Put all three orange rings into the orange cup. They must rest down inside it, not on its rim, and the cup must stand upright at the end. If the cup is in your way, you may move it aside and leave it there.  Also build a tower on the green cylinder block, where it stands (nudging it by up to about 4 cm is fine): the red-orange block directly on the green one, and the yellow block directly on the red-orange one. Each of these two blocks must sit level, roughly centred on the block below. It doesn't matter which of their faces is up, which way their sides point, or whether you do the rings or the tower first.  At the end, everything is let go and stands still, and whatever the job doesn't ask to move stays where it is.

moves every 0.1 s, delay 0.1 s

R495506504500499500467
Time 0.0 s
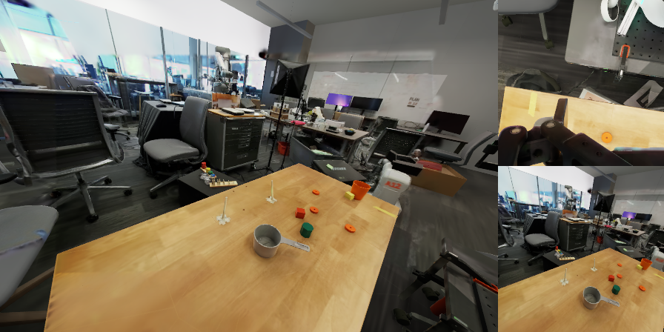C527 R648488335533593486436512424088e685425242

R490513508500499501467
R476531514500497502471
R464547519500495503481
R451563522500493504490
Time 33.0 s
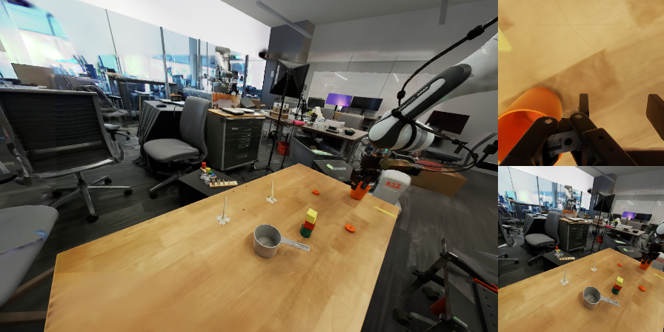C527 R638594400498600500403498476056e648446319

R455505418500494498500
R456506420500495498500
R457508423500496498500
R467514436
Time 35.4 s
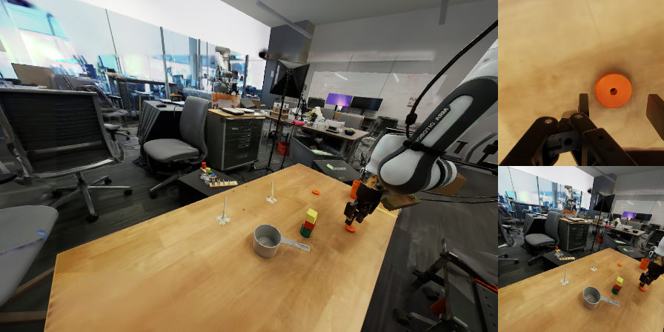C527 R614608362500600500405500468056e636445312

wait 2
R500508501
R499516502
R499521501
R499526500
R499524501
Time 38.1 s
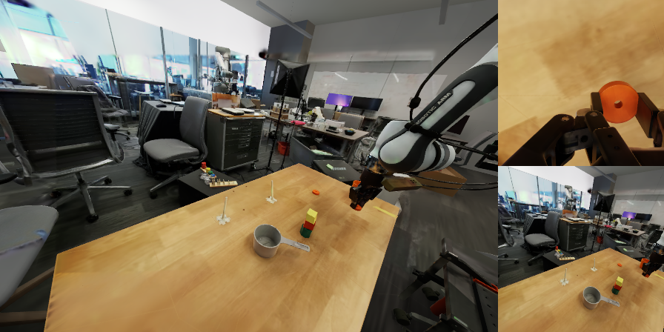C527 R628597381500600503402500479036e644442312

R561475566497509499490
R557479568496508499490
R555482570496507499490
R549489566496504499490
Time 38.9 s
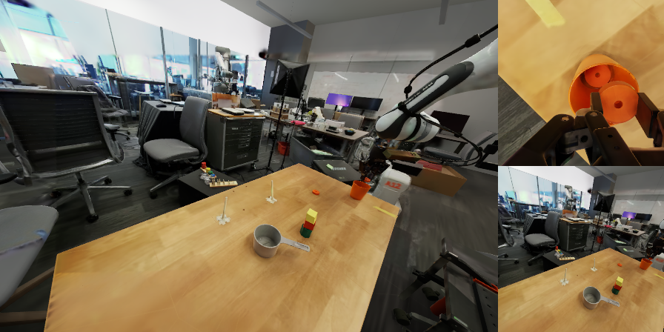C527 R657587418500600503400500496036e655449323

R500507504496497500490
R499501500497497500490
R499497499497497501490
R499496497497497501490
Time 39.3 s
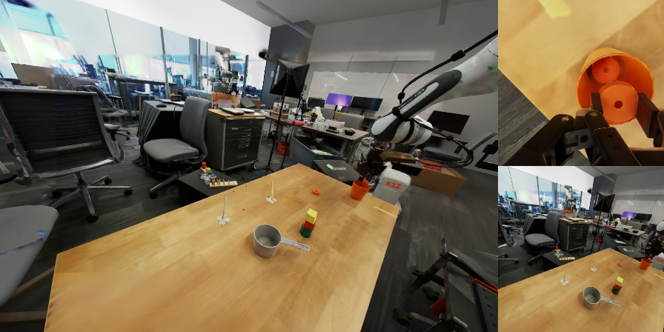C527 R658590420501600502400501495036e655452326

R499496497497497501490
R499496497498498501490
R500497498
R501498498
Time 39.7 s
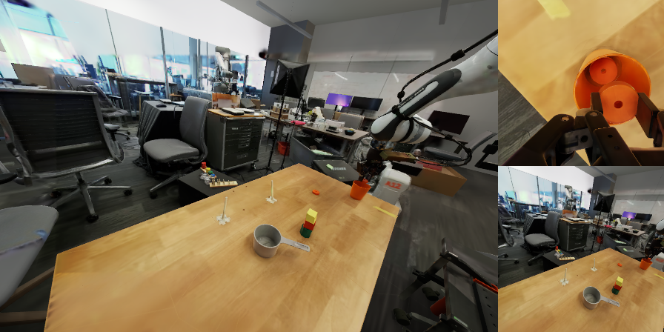C527 R657590419500600500400500493036e655452326

R501498498
R501498499
hold
hold
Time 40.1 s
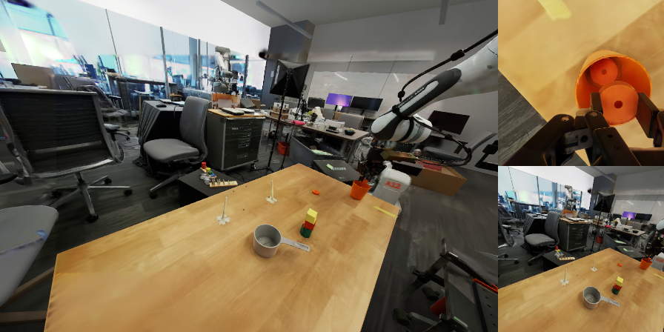C527 R658590419500600500400500493036e655452326

R499498499
R499498499
hold
hold
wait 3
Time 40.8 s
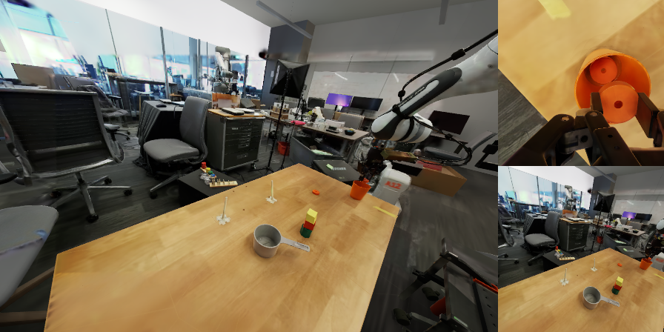C527 R657589419500600500400500493036e655452326

R500501498
R501501498
R501501498
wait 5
R500506502
R500513504
R500524504
R500533506
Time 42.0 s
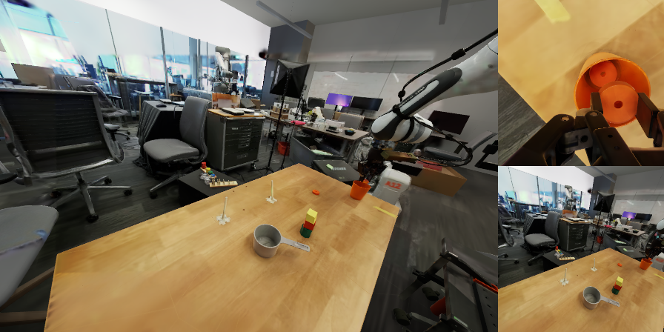C527 R657590418500600499400499493036e654452326

R500534506
R499532507
R498523509
R498516511
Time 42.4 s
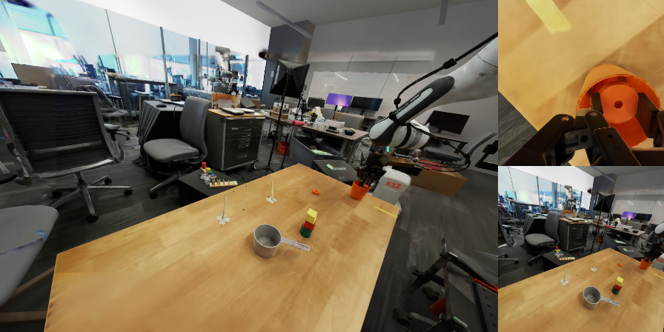C527 R658596416500600498400500494036e654454328

R498511513
R498509513
R498508513502499500514
R498508513502499500505
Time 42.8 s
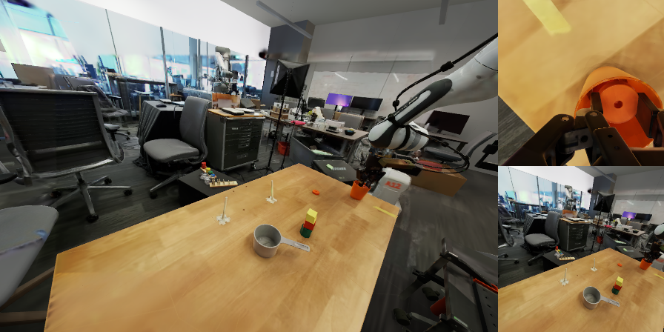C527 R658597416500600498400500494036e654456329

R498509511502499500505
R499508508
R501500502
R502490497
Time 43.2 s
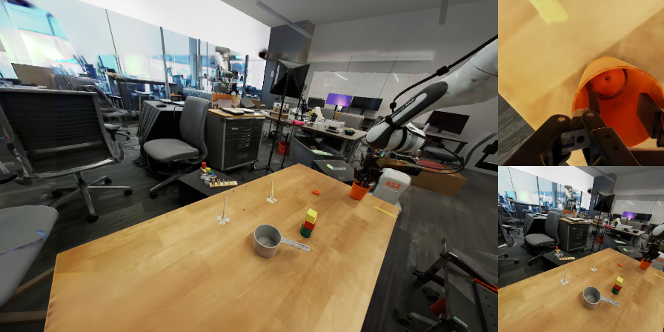C527 R657599419500600500400500493040e654457330

R498469497
R494451496
R476450497499498500500
R459456495498496500500
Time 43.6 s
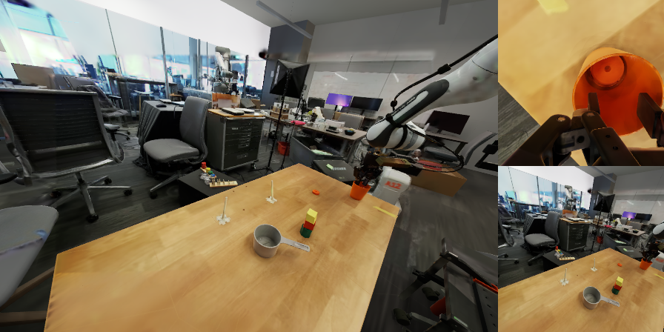C527 R655593422499600502400499493040e653456328

R441480493497493499515
R429502494497490498515
R424520493496489497512
R424530495497489496500
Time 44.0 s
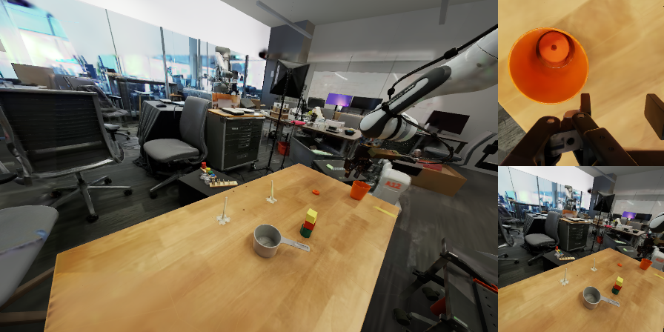C527 R635590422496600502402497482056e648455327

R427535499497489496500
R430535502498490495500
R440533505499493495500
R449530505499495495500
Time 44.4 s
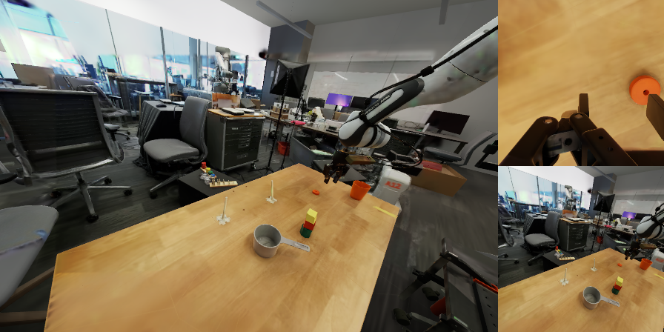C527 R611601420496600501405497469056e639464329

R469524503499498496500
R486519502499500496500
R499509501499501496500
R504501502499502496500
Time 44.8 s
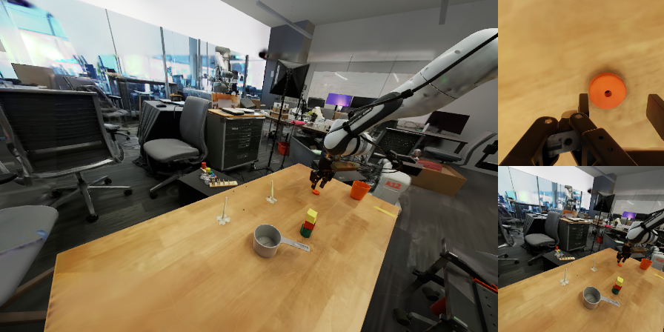C527 R602609420497600501406497466056e634472331

R504496501499502496500
R504494501499502496500
R505494499499502496500
R505494498499502496500
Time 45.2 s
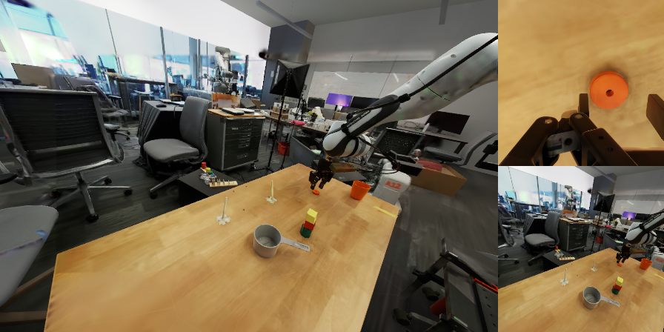C527 R602610421497600501406498466056e634473332

R505495497499502496500
R504495497499501497500
R503496498
R502496498
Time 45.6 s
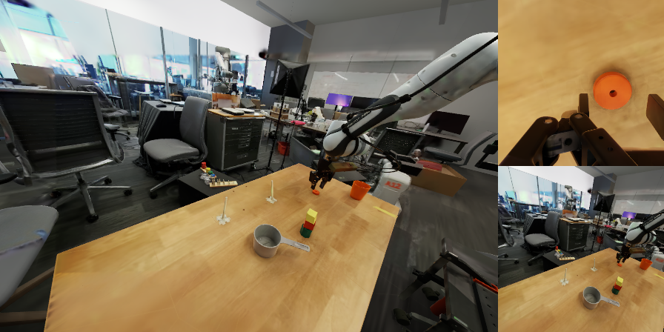C527 R603609421500600500405500468056e634473331

R501497498
R500497498
R499497498
R500498498
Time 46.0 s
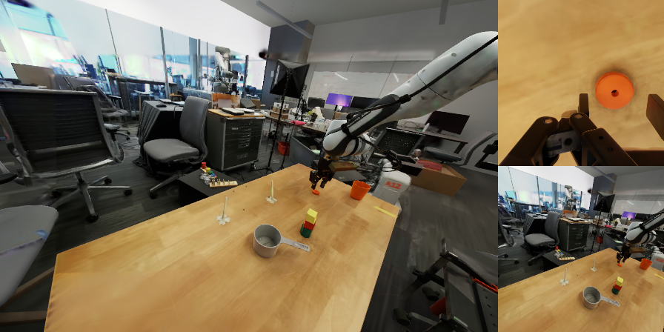C527 R603609421501600500405501468056e634473331

R501499498
R501500498
R501500498
R501500497
R501500498
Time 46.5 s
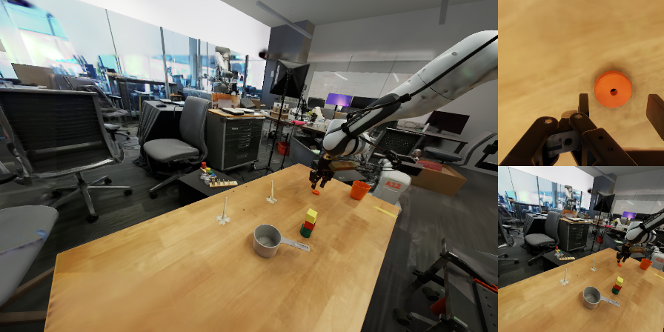C527 R603608421501600500405501468056e634473331

hold
hold
hold
hold
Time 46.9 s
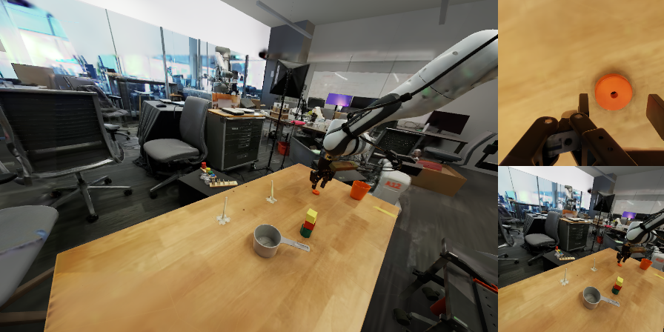C527 R603608421501600500405501468056e634473331

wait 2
R498508502
R498515503
R498521502
R498525502
R497522503
R496517506
R495512508
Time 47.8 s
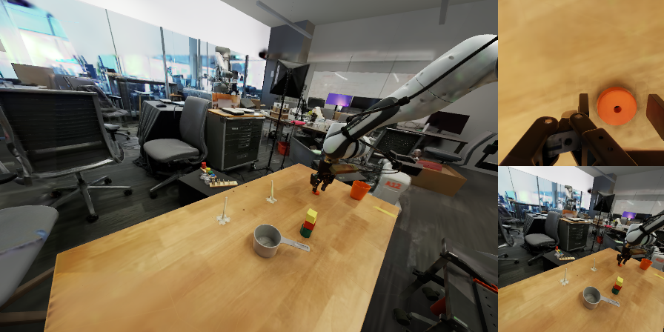C527 R604612418502600498405501468056e633474331

R494509509
R494509510
R494508508
R495507507
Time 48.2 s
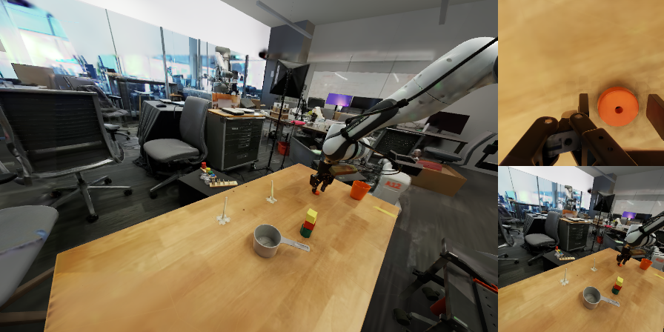C527 R604613419502600499405501468056e633475332

R496505505
R498502503500500501460
R499500502499501501460
R500499500499501501460
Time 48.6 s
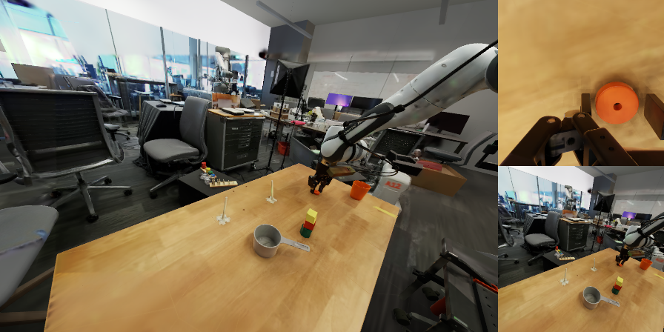C527 R603615421501600500406501467047e633477333

R501498499499500501460
R502490495499500500464
R502482492499500500464
R519466491499501500464
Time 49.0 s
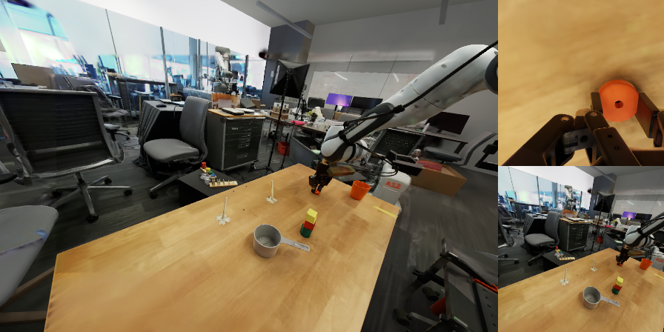C527 R603615422500600501405500468036e634477333

R537450490499503500490
R563442486498507500490
R582439482498510499490
R592442477497512500490
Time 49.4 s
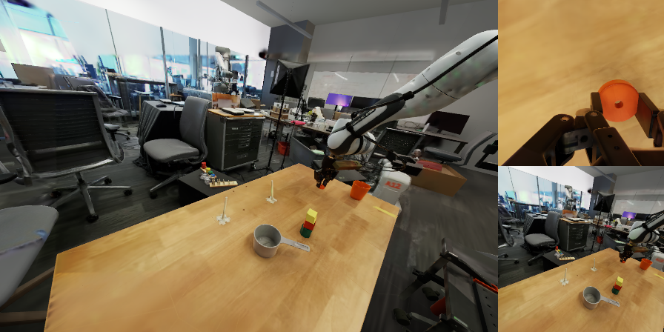C527 R615603425500600503403501475036e639468331

R593445473497514500490
R589450473497513500490
R584453474496512501490
R569469476496507501490
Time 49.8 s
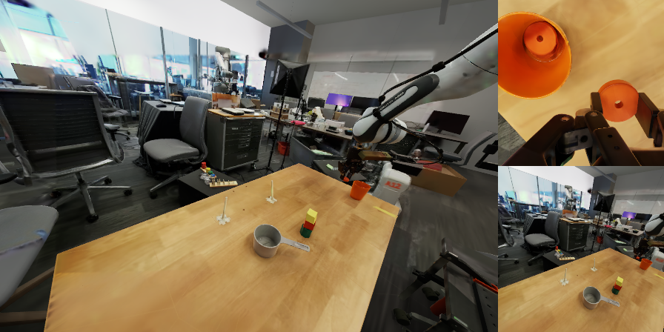C527 R643590425501600503401501490036e650456328

R556483478496504501490
R532500478497501501490
R514511478497499501490
R501510480498498501490
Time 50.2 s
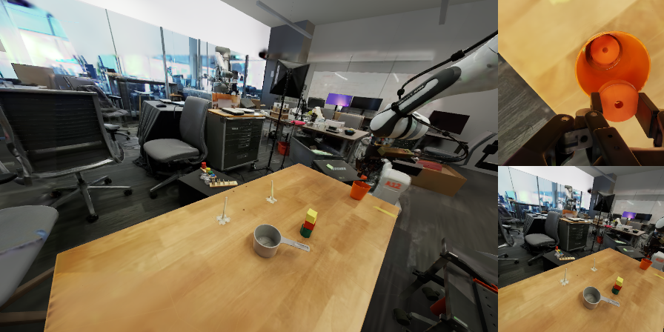C527 R658588423501600501400501495036e655452327

R497506486
R497502490
R498500493
R499500493
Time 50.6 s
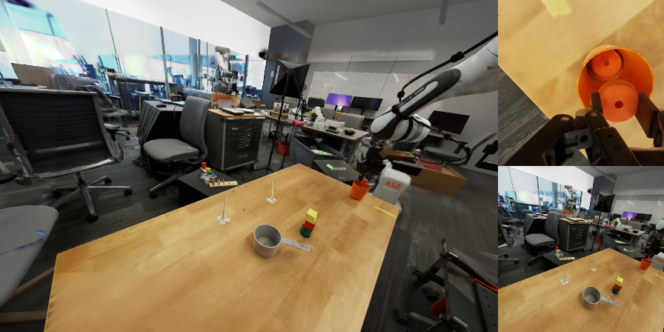C527 R658589421501600500400501495036e656452327

R499500493
R500499493
R500498494
R501496496
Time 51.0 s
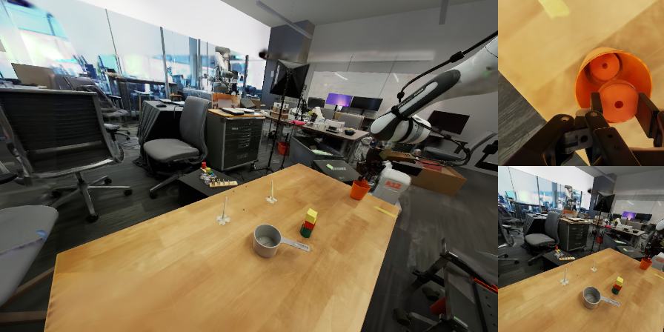C527 R657590420500600500400500493036e655452327

R502495497
R502495498
R501496499
R500498499
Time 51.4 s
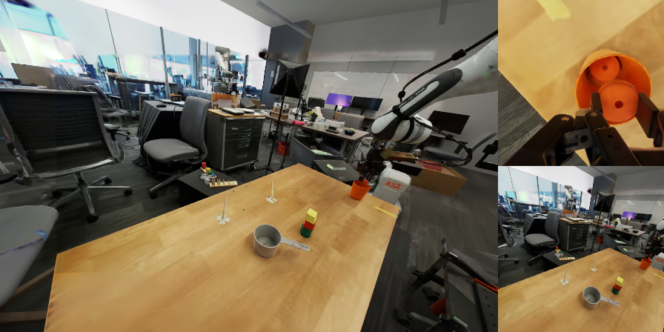C527 R657589419500600500400500493036e655452326

hold
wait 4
R500508503
R500515504
R500525504
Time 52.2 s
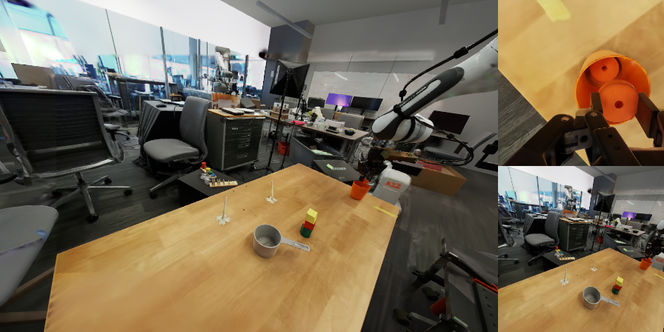C527 R657589419500600500400500493036e655452326

R500535504
R499534505
R498530505
R497520507
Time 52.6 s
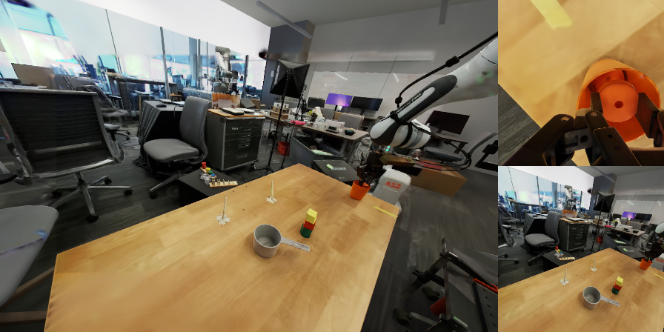C527 R658597417501600499400501493036e654454328

R497512509
R497507510
R496506510
R497506509501500501514
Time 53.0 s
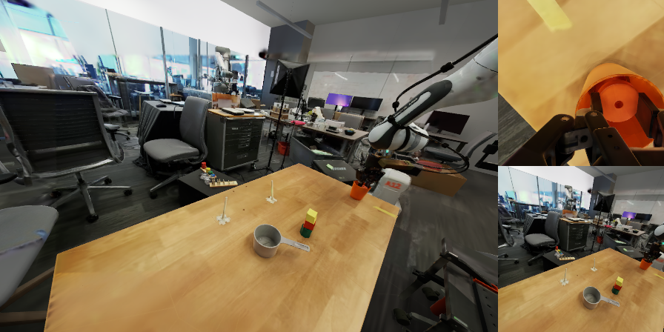C527 R658598417501600499400501493036e654456329

R499506506500500501505
R500505504500500501505
R501503502
R500493497
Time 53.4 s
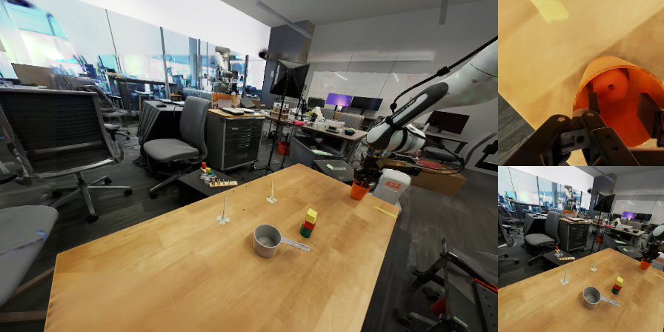C527 R657600419500600500400500493040e655457330

R500484494
R499461494
R499439494
R500425491499500499540
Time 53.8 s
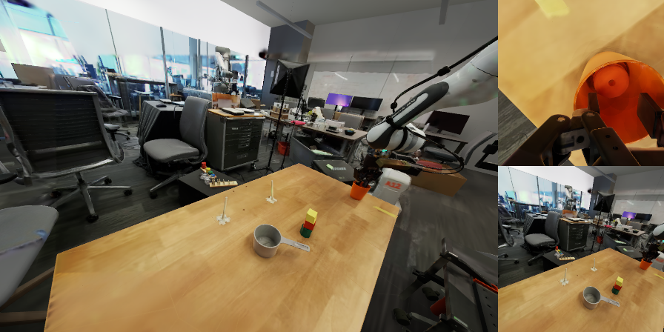C527 R657597421499600501400499493041e655456329

R501419485497500499540
R503433482496500498540
R504450481496500497535
R505471480496501497526
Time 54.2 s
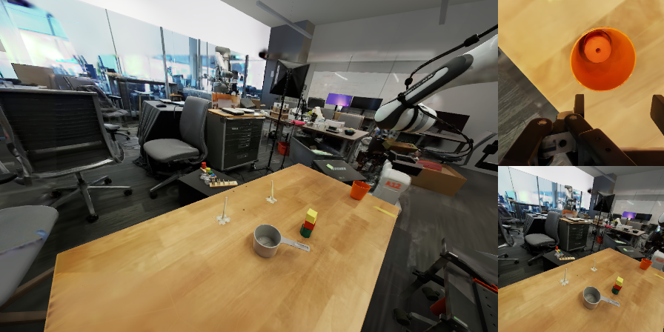C527 R656578424497600503400497492067e656448323

R506486480496501496517
R506493480496501496508
R506495480496501496500
R506494482496501496500
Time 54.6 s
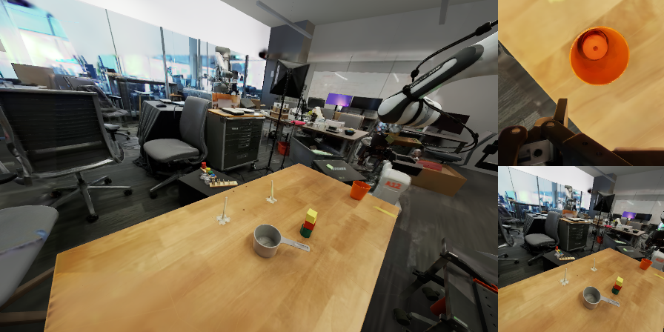C527 R656574423497600503400497492088e657445321

R506493483497501496500
R504492485497502497500
R502492489498502498500
R501494493
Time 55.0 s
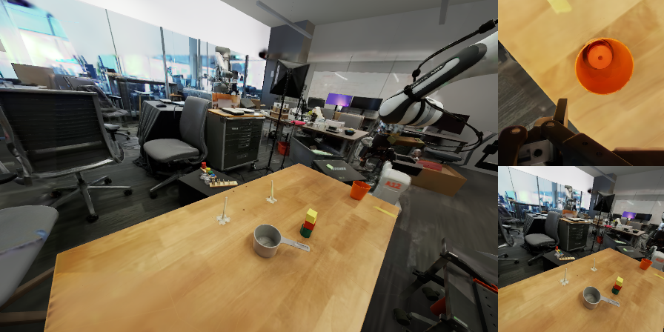C527 R657573420500600500400500493088e656444319

R501497497
hold
R500502501
R500503502
